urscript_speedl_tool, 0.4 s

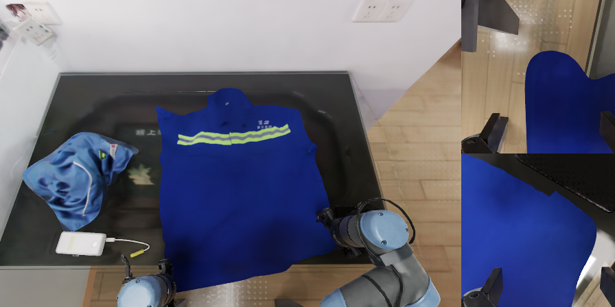R 307 810 91, -1 100 8, 49 8 -87, 88. L -182 862 -58, 0 100 0, -16 -1 99, 88. Camera 920, 0 91 42, 100 0 0

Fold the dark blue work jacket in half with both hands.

speedl(in_tool([-0.030, 0.070, 0.091, -0.15, -0.04, 0.40]), a=5) # right
rq_move(0) # right
speedl(in_tool([0.000, 0.000, 0.000, 0.00, 0.00, 0.00]), a=5) # left
rq_move(0) # left
